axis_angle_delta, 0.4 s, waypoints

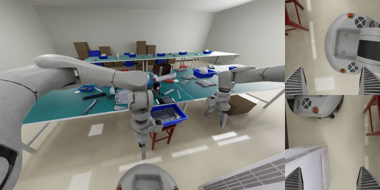R 452 -495 115, -21 -4 -98, 96 17 -21, 119. L 272 37 120, 0 0 -100, -99 -13 0, 119. Base. Camera 52 26 628, 82 2 -57, 2 -100 -1

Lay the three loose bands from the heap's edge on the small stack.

right position: 0.0 0.0 0.0; rotation: 0.61 0.43 0.66 0.1
left position: 0.0 0.0 0.0
base: 1.8 0.9 -0.1
